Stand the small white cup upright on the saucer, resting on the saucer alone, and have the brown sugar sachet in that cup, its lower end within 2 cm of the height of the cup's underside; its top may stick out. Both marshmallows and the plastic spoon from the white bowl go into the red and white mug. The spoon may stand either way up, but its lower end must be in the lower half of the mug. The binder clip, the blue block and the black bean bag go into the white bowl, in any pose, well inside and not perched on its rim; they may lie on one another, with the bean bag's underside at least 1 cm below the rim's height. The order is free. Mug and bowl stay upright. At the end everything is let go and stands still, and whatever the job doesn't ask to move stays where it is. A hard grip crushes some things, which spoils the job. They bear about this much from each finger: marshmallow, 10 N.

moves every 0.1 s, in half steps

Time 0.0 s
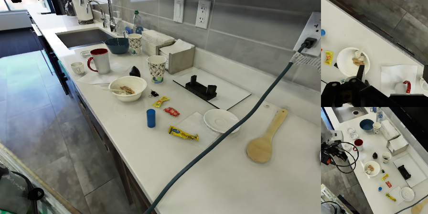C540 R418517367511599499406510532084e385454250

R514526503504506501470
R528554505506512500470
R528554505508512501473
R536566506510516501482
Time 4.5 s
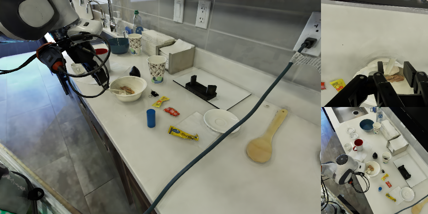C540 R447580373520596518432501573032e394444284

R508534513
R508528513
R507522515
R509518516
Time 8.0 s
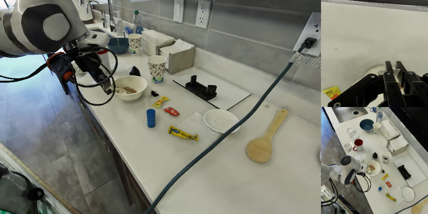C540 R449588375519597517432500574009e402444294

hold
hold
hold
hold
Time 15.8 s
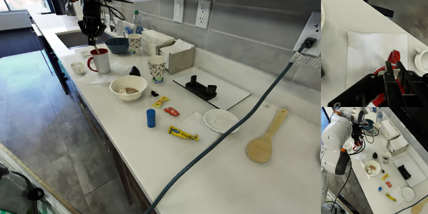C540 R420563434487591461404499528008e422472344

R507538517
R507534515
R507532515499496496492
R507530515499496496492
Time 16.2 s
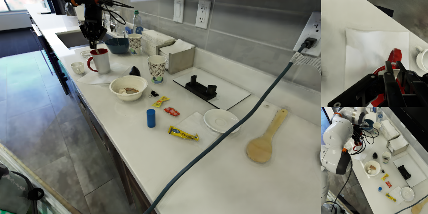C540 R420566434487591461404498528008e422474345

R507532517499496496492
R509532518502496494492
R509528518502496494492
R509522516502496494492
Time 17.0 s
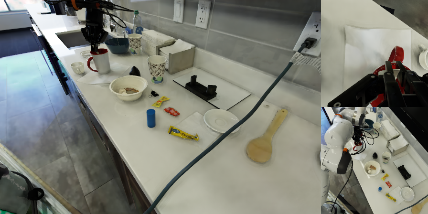C540 R420570435488591461404499528008e422475346

R506510513
R502506513
R500502513
R499500508
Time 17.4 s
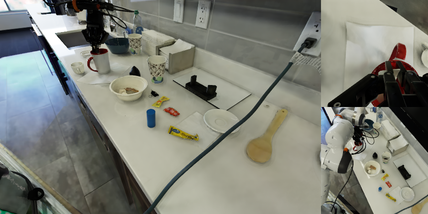C540 R421571437490592461404500526008e422477347

R501498504
R501496498
R499496496
R498496495
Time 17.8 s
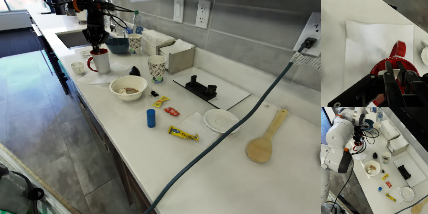C540 R421571437490592462404500527008e422477348

R498496495
R498496495
R498498495
R499498497
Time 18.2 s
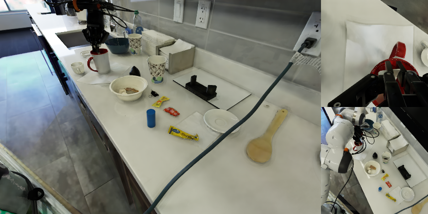C540 R421571437490592461404500526008e422477348

hold
hold
hold
R501500498500500500533
R501500498500500500533
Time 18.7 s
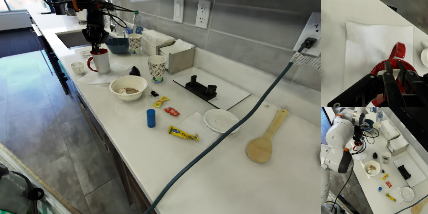C540 R421571437490591461404500526010e422477348

R501500498500500500532
R501500498500500500524
R501500498500500500515
R501500498500500500508
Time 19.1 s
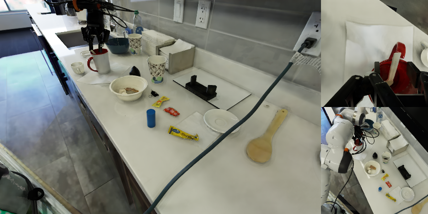C540 R421571437489591461404500526042e422477348

hold
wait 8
R503466503
R506434508
R526420492507500498500
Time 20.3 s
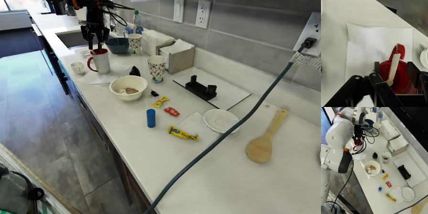C540 R421568437490591461404500526042e422476347

R542420477514500496500
R550436460514500496500
R553472440516500497500
R550504429518500496500
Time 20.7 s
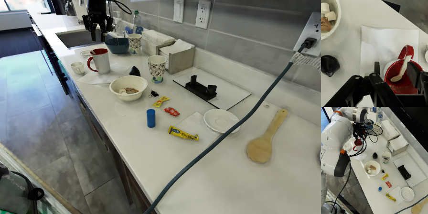C540 R429559433492594466404501526042e423469340

R547528419520500496500
R531528430515500499500
R530526426515500499500
R530526426518502498500
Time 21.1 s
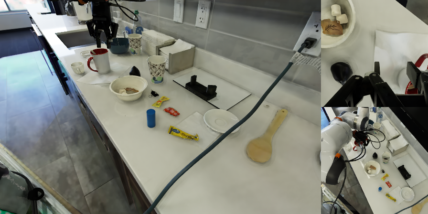C540 R437563424495596471403502525042e423460330

R538528422522502499500
R529520434519502500500
R535518432519502500500
R536518432520504498500
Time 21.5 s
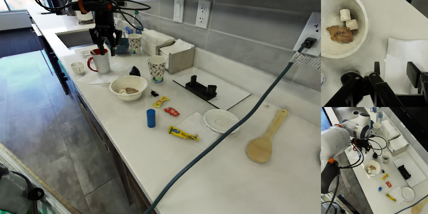C540 R443568414496597477403502525042e421455322

R542524428522504497500
R533516442520504498500
R536516439520504498500
R539516437522502499500
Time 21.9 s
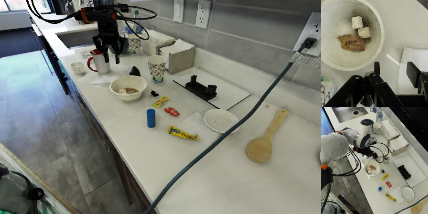C540 R449572405498599484403502525042e419451314

R542520434522502499500
R537516443519502500500
R532512450519504500500
R526508461517504500500
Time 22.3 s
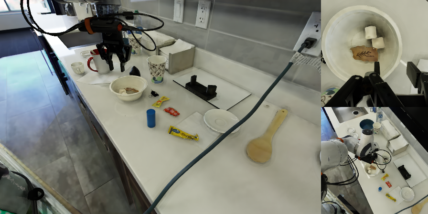C540 R455576397499599489403501525042e417448309

R525504466518504498500
R521502471515504499500
R519500477515504499500
R517498483513504500500
